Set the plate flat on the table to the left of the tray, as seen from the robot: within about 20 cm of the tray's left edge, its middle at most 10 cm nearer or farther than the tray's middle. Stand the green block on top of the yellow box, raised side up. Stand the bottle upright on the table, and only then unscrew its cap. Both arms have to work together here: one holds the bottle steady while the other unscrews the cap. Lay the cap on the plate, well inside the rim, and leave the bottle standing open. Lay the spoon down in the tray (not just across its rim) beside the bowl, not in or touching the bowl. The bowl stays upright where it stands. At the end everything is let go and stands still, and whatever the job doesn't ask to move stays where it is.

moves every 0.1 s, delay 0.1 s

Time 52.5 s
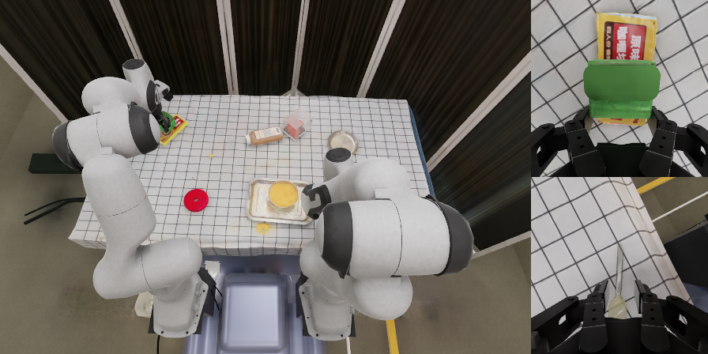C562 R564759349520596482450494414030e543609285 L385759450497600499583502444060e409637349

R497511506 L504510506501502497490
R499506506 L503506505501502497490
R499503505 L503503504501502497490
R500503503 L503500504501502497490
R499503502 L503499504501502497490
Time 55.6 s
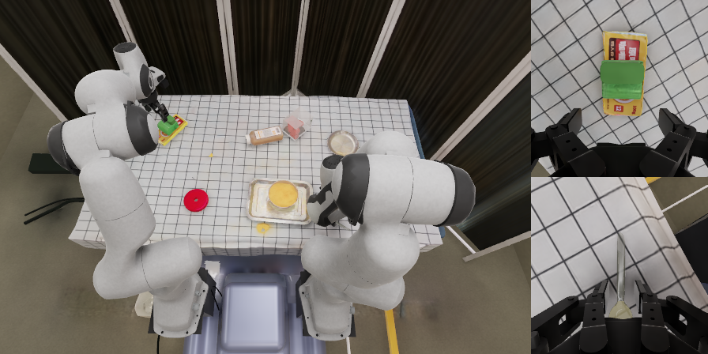C562 R564770350520596481448494415030e551610305 L386742452500600500582500443085e409633345

R499506501500501501494 L501495496
R499506501500501501494 L501503496
R499506501500501501493 L501504497
R500506501 L500503498
R500505501500501500495
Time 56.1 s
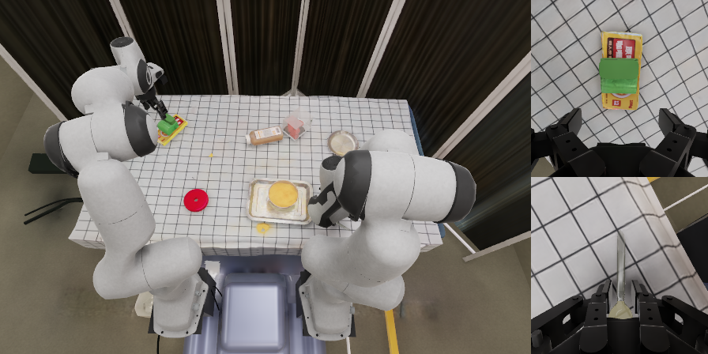C562 R563771350519596481448494415022e552611306 L386739451501600499582499443085e410631343

R500505501
R500504501499501501494 L499499501
R500504500 L499499502
R500504500 L499499502
R499504500 L499499502
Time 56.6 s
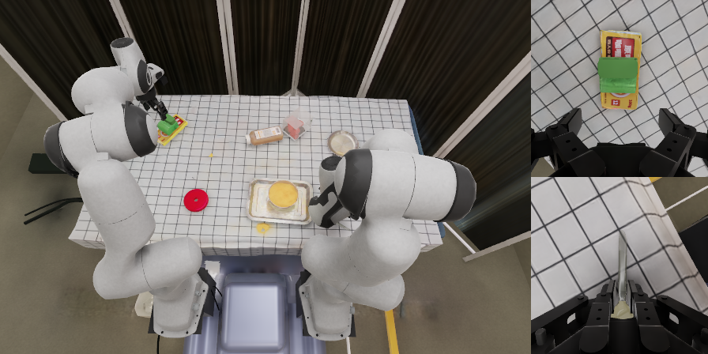C562 R563771350520596482448495415015e553611307 L386739451501600499582499443085e410631343

R499504499 L499499502
R499504499
R499504499
R499504499
R499504499
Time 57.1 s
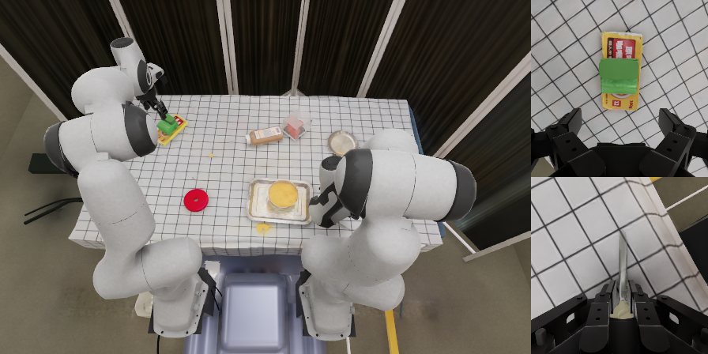C562 R564771350520596482448495415015e553611307 L386739451501600500582499443085e410631343

R499504499
R499504499
R499504499
R499503499499501501485
R499502499499501501485
R499503498499501501487
R499503498499501501491
R499503498499501501491
